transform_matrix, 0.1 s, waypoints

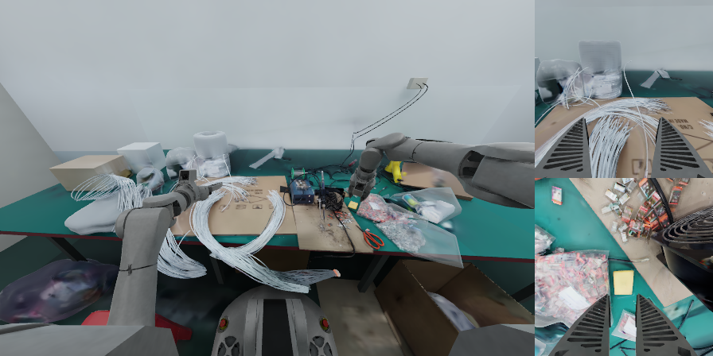R 538 -458 64, 33 -24 -92, 60 80 1, 43. L 499 318 180, 94 1 -35, 1 -100 0, 118. Base. Camera -118 23 573, 86 1 -50, 0 -100 -1
right matrix: -0.729 0.602 0.328 0.538 0.554 0.799 -0.235 -0.458 -0.403 0.010 -0.915 0.064; gripper: 0.043
left matrix: 0.346 0.007 0.938 0.499 0.000 -1.000 0.007 0.318 0.938 -0.003 -0.346 0.180; gripper: 0.118
base: 0.000 0.000 0.000

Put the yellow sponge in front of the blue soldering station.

right matrix: -0.732 0.597 0.328 0.544 0.552 0.802 -0.229 -0.459 -0.400 0.013 -0.916 0.057
left matrix: 0.358 0.010 0.934 0.499 -0.001 -1.000 0.011 0.318 0.934 -0.005 -0.358 0.180
